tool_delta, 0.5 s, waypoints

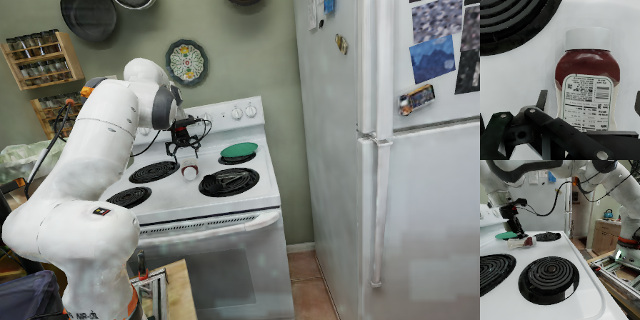R -299 381 1038, 10 95 -29, -97 3 -23, 87. Camera 443, -6 37 93, 99 17 0

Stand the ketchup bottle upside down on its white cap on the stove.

R487503532497508499500
